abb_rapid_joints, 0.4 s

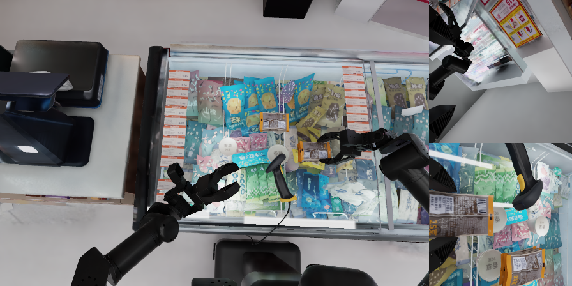R joints -62 -51 62 -98 -21 33 71, 485 -144 39, -4 58 -81, 100 4 -2, 66. L joints -27 96 -63 -132 122 -16 -56, 353 177 253, 38 -83 40, -70 2 71, 86. Camera 237 247 1078, 24 1 -97, 4 -100 0
T_ROB_R: MoveAbsJ [-61.9,-51.4,61.7,-97.6,-21.1,32.8,70.7], vmax, fine, tool0;
T_ROB_R: g_MoveTo 66.4;
T_ROB_L: MoveAbsJ [-27.5,95.7,-62.8,-132.3,121.9,-16.4,-56.5], vmax, fine, tool0;
T_ROB_L: g_MoveTo 86.0;

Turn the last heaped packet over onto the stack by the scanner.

T_ROB_R: MoveAbsJ [-61.8,-51.4,61.8,-97.6,-21.1,32.7,70.6], vmax, fine, tool0;
T_ROB_R: g_MoveTo 85.5;
T_ROB_L: g_MoveTo 85.8;
